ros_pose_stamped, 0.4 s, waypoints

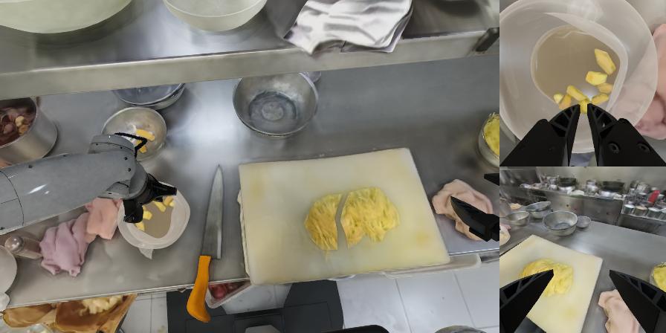R 259 -411 227, 75 32 -58, 40 -92 1, 89. L 395 238 30, 13 -3 -99, 18 98 -1, 18. Camera 110 29 773, 42 -5 -91, -12 -99 0
right_pose: {position: {x: 0.2588, y: -0.4108, z: 0.2270}, orientation: {x: -0.870, y: -0.181, z: -0.449, w: 0.090}}
right_gripper: {position: 0.0892}
left_pose: {position: {x: 0.3954, y: 0.2380, z: 0.0295}, orientation: {x: 0.091, y: 0.994, z: -0.009, w: 0.068}}
left_gripper: {position: 0.0182}

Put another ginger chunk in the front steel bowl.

left_pose: {position: {x: 0.3918, y: 0.2382, z: 0.0464}, orientation: {x: 0.091, y: 0.994, z: -0.009, w: 0.067}}
left_gripper: {position: 0.0000}
